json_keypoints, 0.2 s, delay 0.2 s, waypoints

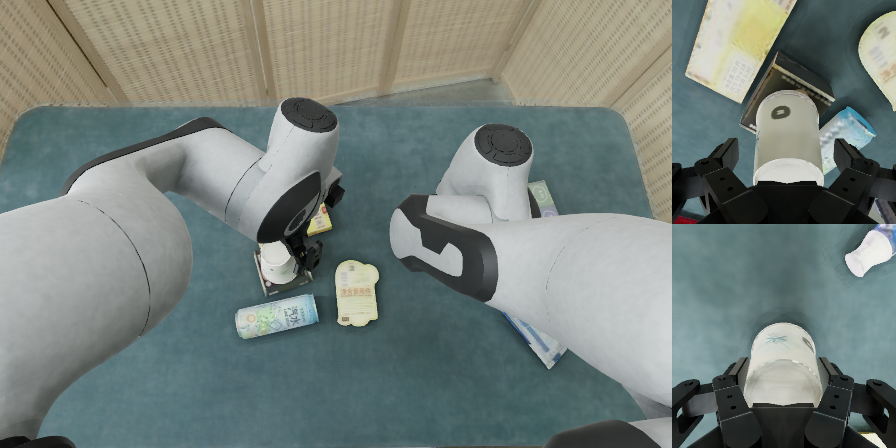R 520 -246 75, 1 0 -100, -100 -2 -1, 60. L 469 49 109, -23 19 -95, -63 -77 0, 85. Camera 235 -37 870, 35 -2 -93, 0 -100 2
{"right": {"points": [519.4, -246.0, 195.2, 560.0, -245.3, 75.4, 480.2, -246.8, 74.9]}, "left": {"points": [496.2, 26.2, 223.1, 435.5, 8.9, 108.4, 501.9, 89.7, 108.8]}}

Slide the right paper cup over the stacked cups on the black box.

{"right": {"points": [508.1, -226.5, 288.6, 546.3, -226.6, 168.1, 466.5, -228.4, 169.2]}, "left": {"points": [492.7, 26.8, 289.6, 432.9, 8.8, 174.5, 500.5, 89.0, 174.6]}}
